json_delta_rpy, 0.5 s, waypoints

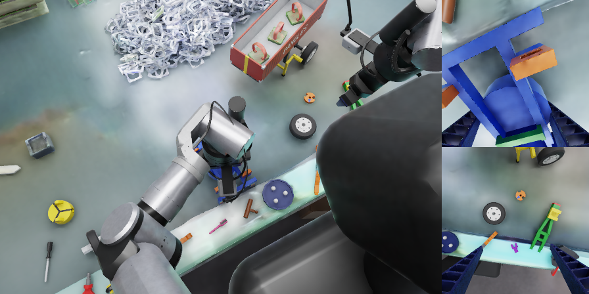R 304 -329 204, 26 5 -97, 18 -98 0, 103. L 344 14 15, 0 0 -100, 36 93 0, 86. Camera 92 151 918, 31 -17 -94, -48 -88 0

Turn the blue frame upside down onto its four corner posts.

{"right": {"position": {"x": -0.1, "y": -0.1, "z": 0.0}}, "left": {"position": {"x": -0.8, "y": 0.6, "z": 28.9}, "rotation": {"roll": 0.1, "pitch": 0.1, "yaw": -2.1}, "grip": 0.43}}
